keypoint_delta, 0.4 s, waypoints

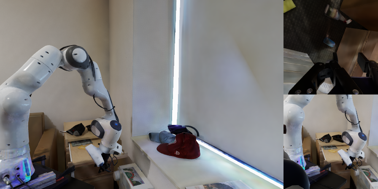R -255 578 994, -35 89 29, -66 -46 60, 46. Camera 525, 0 12 99, 100 -2 0

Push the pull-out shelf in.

R484508553496499514494487517
